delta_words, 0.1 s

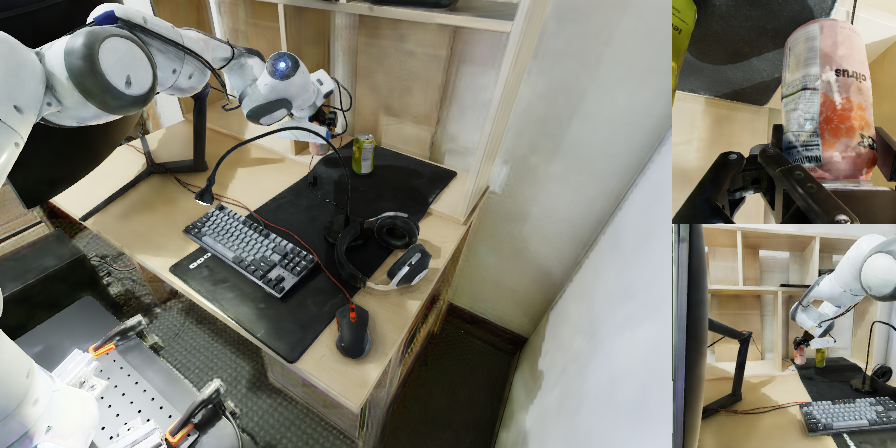R -48 471 1017, 20 71 67, -96 0 28, 66. Camera 628, 0 65 76, 100 0 0

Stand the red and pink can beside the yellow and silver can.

R right 31 down 6 away 9 tipaway 1 cw 9 close 1
